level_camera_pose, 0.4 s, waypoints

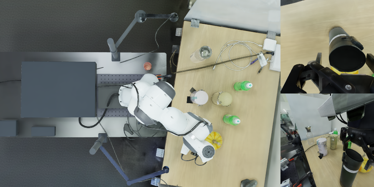R 405 1807 -288, 0 100 -1, 34 1 94, 88. Camera 2013, 3 100 1, 100 -3 0
R601952178500600499534501594088

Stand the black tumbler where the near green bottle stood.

R602939176500600499534501594088
